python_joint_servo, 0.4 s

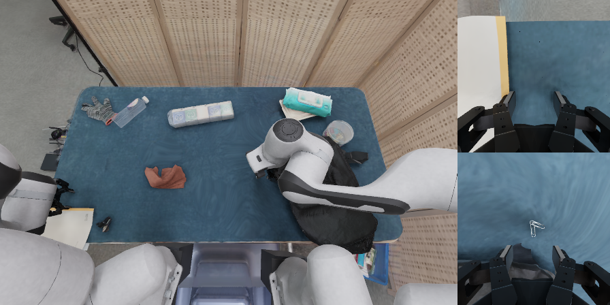R joints 102 -48 -93 -151 -69 127 -98, 376 -127 81, 0 -1 -100, 88 47 0, 52. L joints 34 19 23 -146 -36 163 -49, 211 646 18, 6 1 -100, 100 6 6, 50. Camera 134 2 851, 36 2 -93, 8 -100 0
right.servo_j([1.786, -0.835, -1.631, -2.634, -1.202, 2.219, -1.712])
right.gripper.move(0.052)
left.servo_j([0.589, 0.331, 0.408, -2.546, -0.625, 2.842, -0.848])
left.gripper.move(0.050)

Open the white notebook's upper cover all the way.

left.servo_j([0.465, 0.150, 0.603, -2.634, -0.376, 2.764, -1.012])
